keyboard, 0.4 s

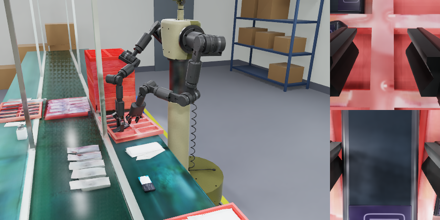R -308 814 1856, -3 100 -2, -45 0 89, 61. L -224 780 1898, -27 81 51, 89 1 46, 40. Base. Camera 849, 0 34 94, 100 0 0

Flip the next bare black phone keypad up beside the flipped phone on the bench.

R> r3 s1 x12 L> a1 j1 z2
